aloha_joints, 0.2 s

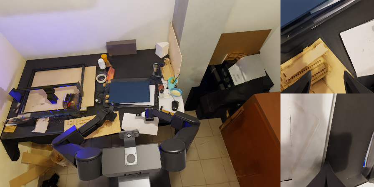R joints -43 33 73 -88 -22 25 65, 431 -141 12, 35 -2 -94, 93 -6 35, 0. L joints 38 -42 -63 107 52 20 -61, 422 146 106, 39 -28 -88, -59 -81 0, 49. Camera -161 -49 1335, 52 -3 -85, -9 -100 -3
[0.662, -0.727, -1.101, 1.872, 0.899, 0.351, -1.063, 0.49, -0.743, 0.573, 1.277, -1.538, -0.380, 0.430, 1.141, 0.00]

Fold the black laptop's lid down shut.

[0.679, -0.623, -1.150, 1.803, 0.867, 0.365, -1.094, 0.50, -0.737, 0.572, 1.281, -1.535, -0.378, 0.431, 1.137, 0.00]
